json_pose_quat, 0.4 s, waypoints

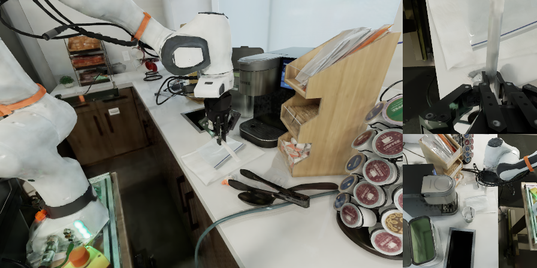R 458 -87 433, 1 -1 -100, 100 -7 1, 14. Camera 199 -551 762, 34 80 -49, 90 -43 -10
{"arm": {"position": [0.458, -0.087, 0.433], "rotation": [0.006, 0.731, 0.682, 0.003], "gripper": 0.014}}

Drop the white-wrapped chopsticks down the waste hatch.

{"arm": {"position": [0.448, 0.085, 0.463], "rotation": [0.001, 0.728, 0.686, -0.002], "gripper": 0.000}}
